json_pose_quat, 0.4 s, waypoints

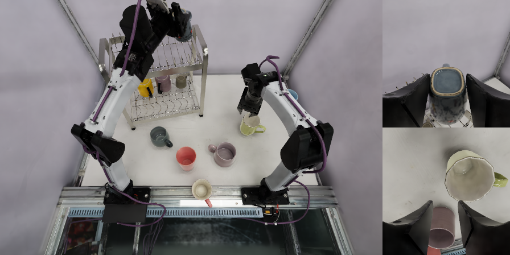R 340 -234 169, 33 -14 -94, -41 -91 -1, 37. L 489 49 530, 84 -49 21, -50 -86 0, 51. Camera -125 2 848, 50 2 -87, 0 -100 -2
{"right": {"position": [0.340, -0.234, 0.169], "rotation": [0.034, 0.962, -0.207, 0.177], "gripper": 0.037}, "left": {"position": [0.489, 0.049, 0.530], "rotation": [0.203, 0.605, -0.165, 0.752], "gripper": 0.051}}

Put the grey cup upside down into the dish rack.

{"right": {"position": [0.340, -0.235, 0.169], "rotation": [0.033, 0.962, -0.207, 0.177], "gripper": 0.039}, "left": {"position": [0.496, 0.049, 0.524], "rotation": [0.197, 0.610, -0.162, 0.750], "gripper": 0.011}}
